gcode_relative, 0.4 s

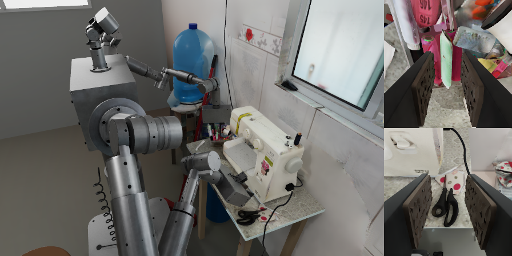R 338 -368 177, 73 0 -68, 0 -100 0, 28. L 477 113 76, 8 -4 -100, 88 -46 9, 22. Camera -45 -804 821, 31 77 -56, 93 -38 0

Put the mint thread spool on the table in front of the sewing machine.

T1 G91 G1 X0.0 Y0.0 Z0.0 A0.0 B0.0 C0.0 S27.2
T2 G91 G1 X0.3 Y0.0 Z-3.5 A0.0 B0.0 C0.0 S22.0
